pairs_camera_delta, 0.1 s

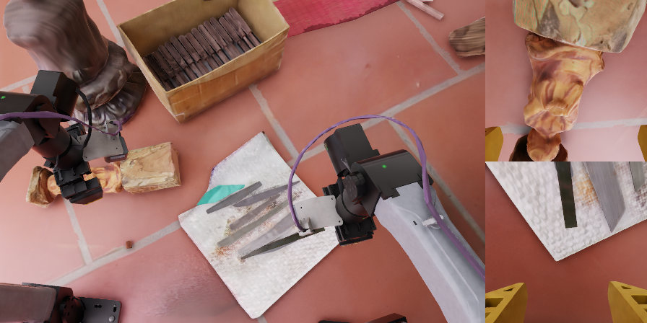R 187 109 686, 2 37 93, -21 -91 36, 53. L -314 20 725, 2 37 93, 40 85 -35, 92. Camera 793, 1 -37 -93

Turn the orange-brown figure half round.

R: position x=+14 y=-11 z=-23 rotation rx=-1.5 ry=-4.1 rz=-0.4 grip=+4 | L: position x=-3 y=-3 z=+0 rotation rx=-0.7 ry=-9.3 rz=-18.1 grip=+1
